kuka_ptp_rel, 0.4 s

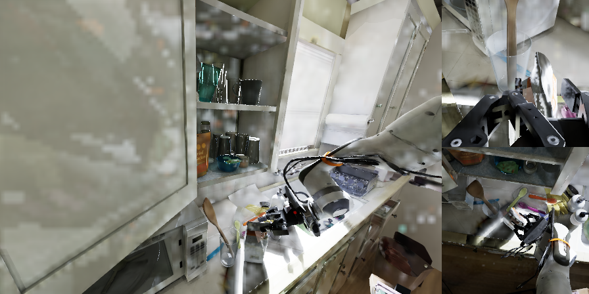R joints 0 -5 -16 -156 108 132 32, 489 5 169, 69 55 -47, 62 -79 -1, 50. Camera 299 496 648, 65 -71 -27, -73 -69 5

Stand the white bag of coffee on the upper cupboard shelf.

PTP_REL {A1 0.43, A2 0.02, A3 -0.41, A4 0.04, A5 0.02, A6 0.02, A7 0.00}
GRIP(50.4)
